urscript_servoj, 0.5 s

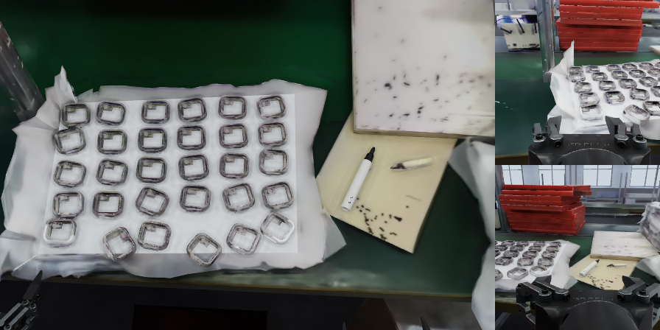R joints -98 80 34 129 9 -14 -4, 423 -215 134, 96 13 -26, 13 -99 0, 103. L joints 82 -79 -49 -122 -10 36 20, 473 302 105, 90 -11 -43, -12 -99 2, 66. Camera 228 -42 989, 44 2 -90, 5 -100 0
servoj([-1.7043, 1.4016, 0.5934, 2.2439, 0.1502, -0.2441, -0.0743]) # right
rq_move(0) # right
servoj([1.4361, -1.3827, -0.8604, -2.1232, -0.1815, 0.6234, 0.3493]) # left
rq_move(91) # left

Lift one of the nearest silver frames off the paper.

servoj([1.1562, -0.9783, -0.3542, -2.0297, -0.8580, 0.7124, -0.5341]) # left
rq_move(96) # left
